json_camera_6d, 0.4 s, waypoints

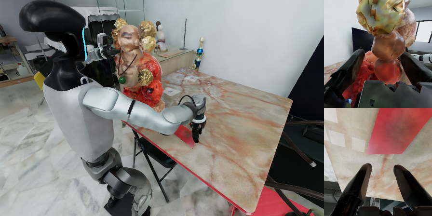R 161 125 659, 11 86 51, 47 -49 73, 44. L -190 -287 713, 92 -4 -40, -32 54 -78, 69. Camera 854, 0 -82 -58
{"right": {"position": [0.161, 0.125, 0.659], "rotation": [-0.877, -0.156, 0.455, 0.468, -0.494, 0.732], "gripper": 0.044}, "left": {"position": [-0.190, -0.287, 0.713], "rotation": [-0.249, -0.841, -0.481, -0.315, 0.540, -0.781], "gripper": 0.069}}

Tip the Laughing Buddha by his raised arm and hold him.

{"right": {"position": [0.167, 0.131, 0.669], "rotation": [-0.887, -0.149, 0.438, 0.449, -0.499, 0.741], "gripper": 0.045}, "left": {"position": [-0.201, -0.288, 0.708], "rotation": [-0.247, -0.841, -0.482, -0.321, 0.540, -0.778], "gripper": 0.025}}
